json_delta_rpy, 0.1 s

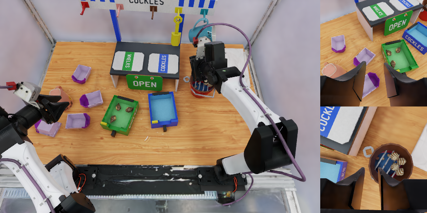R 399 -202 183, 73 22 -64, 33 -94 5, 25. L 214 295 259, 84 -50 -21, -52 -86 -1, 35. Camera -112 -39 855, 46 -1 -89, 0 -100 2

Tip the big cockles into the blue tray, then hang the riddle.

{"right": {"position": {"x": -3.0, "y": 4.9, "z": -2.3}, "rotation": {"roll": -5.9, "pitch": 2.9, "yaw": 1.1}}}
